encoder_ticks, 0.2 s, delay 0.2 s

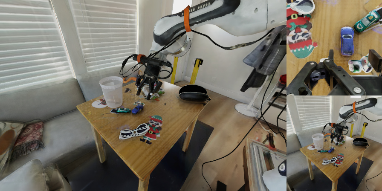R joints 8 20 -11 -95 38 110 79, 660 111 70, 3 53 -85, 100 -7 -1, 63. Camera 384 514 376, 48 -70 -52, -82 -57 1
2141,2273,1925,971,2483,3302,2943,63

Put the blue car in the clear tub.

2163,2295,1933,932,2506,3379,2932,63
